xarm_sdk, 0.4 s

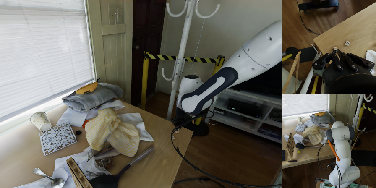R 534 132 38, 0 0 -100, 4 100 0, 17. Camera 146 672 642, 72 -47 -52, -52 -85 5
arm.set_servo_cartesian([534.0, 131.6, 38.4, -179.9, 0.2, 177.8])
arm.set_gripper_position(164)

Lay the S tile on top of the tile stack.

arm.set_servo_cartesian([534.0, 131.8, 38.1, -179.9, 0.1, 177.8])
arm.set_gripper_position(383)
